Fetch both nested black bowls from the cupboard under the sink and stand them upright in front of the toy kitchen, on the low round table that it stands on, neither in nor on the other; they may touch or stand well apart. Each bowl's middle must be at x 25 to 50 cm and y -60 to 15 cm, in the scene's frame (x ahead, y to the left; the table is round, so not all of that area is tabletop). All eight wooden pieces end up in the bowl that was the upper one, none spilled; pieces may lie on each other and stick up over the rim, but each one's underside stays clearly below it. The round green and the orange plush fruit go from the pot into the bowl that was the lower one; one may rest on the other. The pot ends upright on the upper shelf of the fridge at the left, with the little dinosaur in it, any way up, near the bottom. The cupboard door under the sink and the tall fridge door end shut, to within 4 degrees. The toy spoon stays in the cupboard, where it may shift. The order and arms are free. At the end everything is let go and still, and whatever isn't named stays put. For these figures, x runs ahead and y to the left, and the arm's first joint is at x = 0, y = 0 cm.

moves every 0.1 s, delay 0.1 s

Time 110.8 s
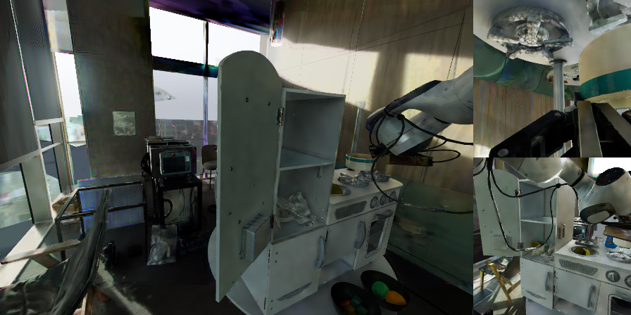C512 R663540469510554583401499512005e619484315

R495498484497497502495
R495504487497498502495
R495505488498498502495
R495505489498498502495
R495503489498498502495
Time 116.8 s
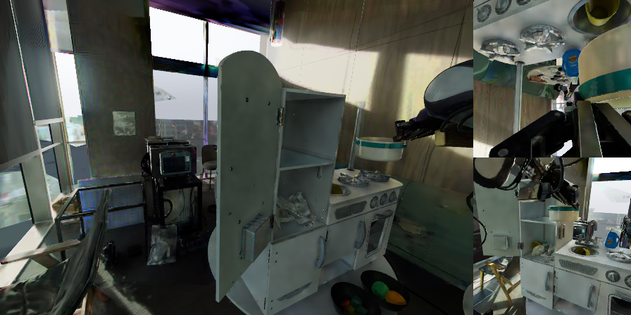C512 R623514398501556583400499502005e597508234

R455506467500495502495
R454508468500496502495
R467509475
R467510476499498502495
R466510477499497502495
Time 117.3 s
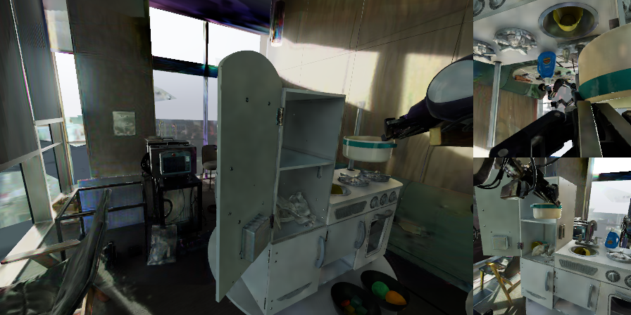C512 R608513390496555583400500495005e598517226

R459509476499497502495
R468509479499498503495e504525484
R466508480499497503495
R464508481500497504495
R461508483500497504495
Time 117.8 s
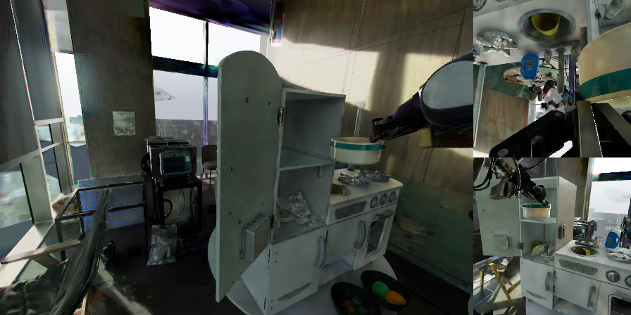C512 R595513385493556583400501491005e599522223

R458508493499497504495
R457508504499498504495
R466507508499498504495
R471503522499499504495
R474501534499500504495
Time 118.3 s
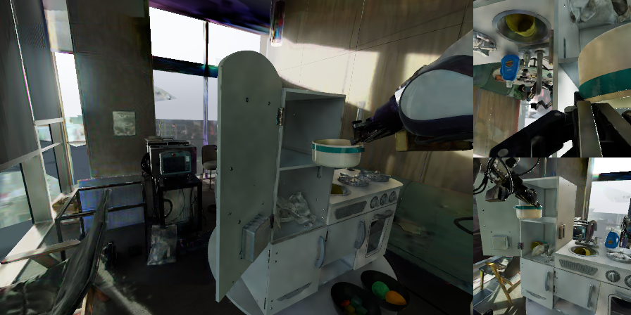C512 R581516385490556582401501487005e599521223

R474500543499500504495
R481501536499501504495
R482500539499501504495
R483499541499502504495
R480498544500502504495
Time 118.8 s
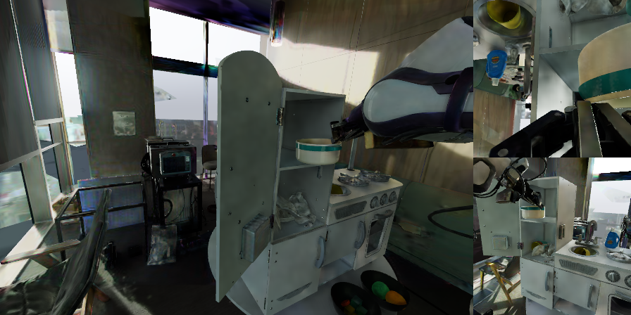C512 R572516398488556582401501485005e596508234

R478499548500502504495
R478500551500502504495
R480500548499502504495
R481502547499502504495
R481502547500502504495
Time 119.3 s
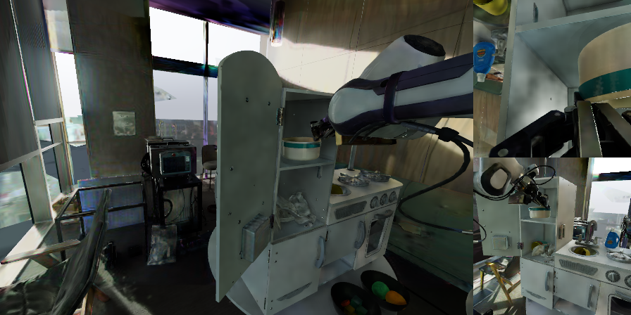C512 R565518412488557582401500486005e593499246

R484504539500502503495
R488506532500502503495
R493505521500502503495
R498503512501502502495
R500500506
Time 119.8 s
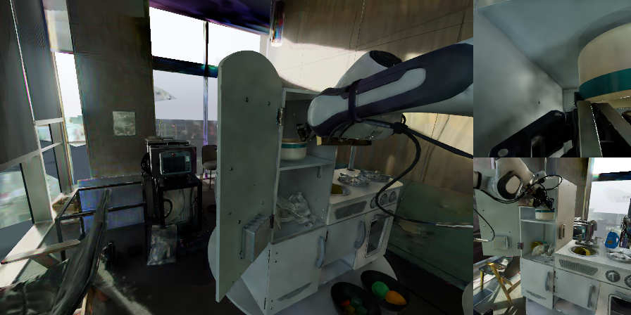C512 R560521423487557581401498485005e590492258

R502498503
R503497501
R503497501
R503497501501502501522
R503497501501502501522
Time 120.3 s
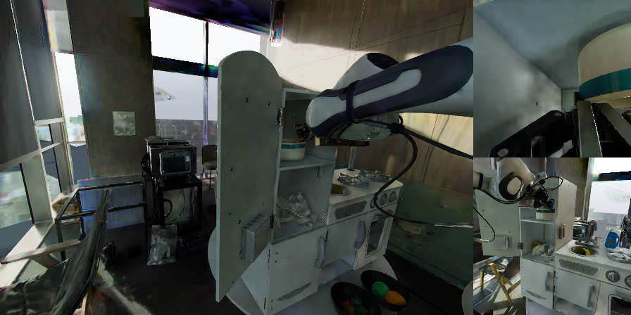C512 R559521423487557581401498485006e590492259

R503498501501502501522
R503499500500502500511
R503501500
R502501499
R501501499
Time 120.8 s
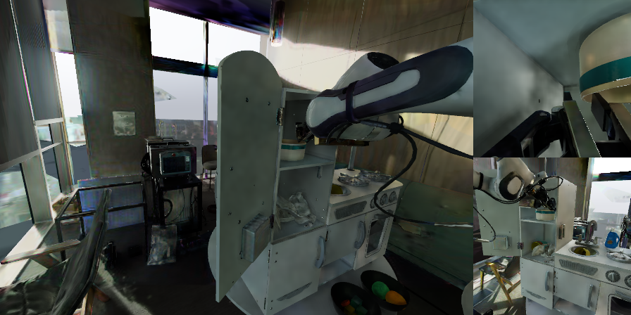C512 R560520424488556582401497487027e590492259

hold
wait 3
R501501498
R501499496
R502496493
R504489485
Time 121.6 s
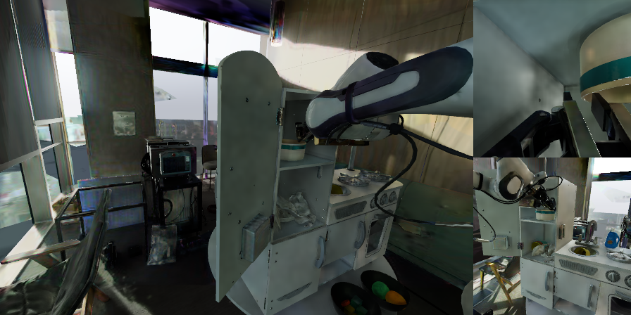C512 R560520423488556582401498487027e590493257

R506483477
R509478467
R511476459e516519460
R509482461e517517464
R512487458
